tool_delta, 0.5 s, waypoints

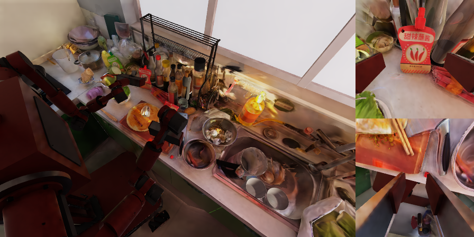R -58 785 374, -2 100 4, 92 3 -39, 31. L -268 770 858, 24 53 81, 96 0 -29, 92. Camera 910, 0 83 56, 100 0 0

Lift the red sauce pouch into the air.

R482539552496496523499 L500500500
